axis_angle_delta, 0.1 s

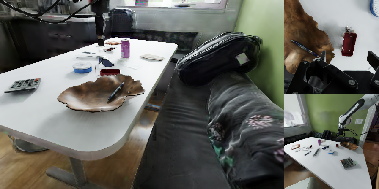R 654 40 183, -1 5 -100, 65 76 3, 88. Camera 263 -506 317, 67 54 -50, 64 -76 4

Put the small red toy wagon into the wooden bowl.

position: 3.3 1.0 -2.8; rotation: -0.56 -0.08 -0.83 3.8
